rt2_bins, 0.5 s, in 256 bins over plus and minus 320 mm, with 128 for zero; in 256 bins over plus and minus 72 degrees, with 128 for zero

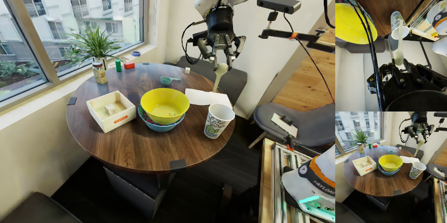R 468 87 257, -44 68 -58, -88 -44 16, 36. Camera 416 512 413, 33 -67 -66, -85 -51 10

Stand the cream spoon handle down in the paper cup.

0 118 132 128 140 128 130 254
